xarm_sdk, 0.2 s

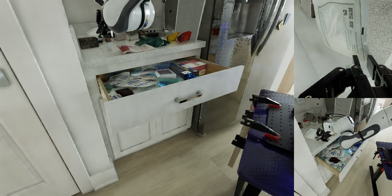R 883 154 123, 84 -6 -54, -54 9 -84, 18. Camera 236 605 194, 55 -66 -51, -79 -61 -6
arm.set_servo_cartesian([883.3, 153.8, 122.6, -122.8, 2.3, -95.5])
arm.set_gripper_position(178)

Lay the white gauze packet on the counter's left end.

arm.set_servo_cartesian([931.4, 154.0, 80.2, -121.6, 0.1, -99.5])
arm.set_gripper_position(0)
